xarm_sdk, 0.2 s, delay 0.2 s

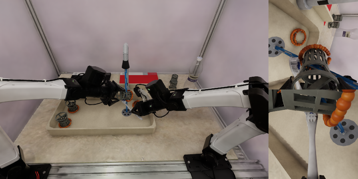R 221 -78 120, 31 68 -66, 54 -70 -47, 12. L 285 -9 177, 42 -70 -58, 29 -50 82, 58. Camera -199 -35 638, 75 -7 -66, -7 -100 2
right.set_servo_cartesian([221.1, -78.0, 120.4, -144.8, -36.0, 15.3])
right.set_gripper_position(114)
left.set_servo_cartesian([285.3, -8.6, 176.5, 125.2, -0.1, 30.6])
left.set_gripper_position(540)

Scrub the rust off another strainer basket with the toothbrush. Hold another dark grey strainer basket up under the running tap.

right.set_servo_cartesian([223.2, -76.3, 131.6, -137.3, -26.5, 2.3])
right.set_gripper_position(0)
left.set_gripper_position(162)
